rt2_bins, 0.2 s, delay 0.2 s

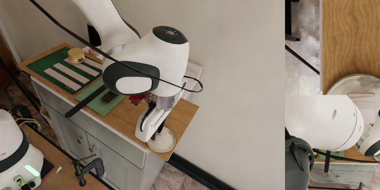R 290 -311 43, 2 0 -100, 100 -4 2, 28. Camera -36 -420 533, 63 34 -70, 53 -85 7

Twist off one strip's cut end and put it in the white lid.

0 128 128 128 128 128 128 201
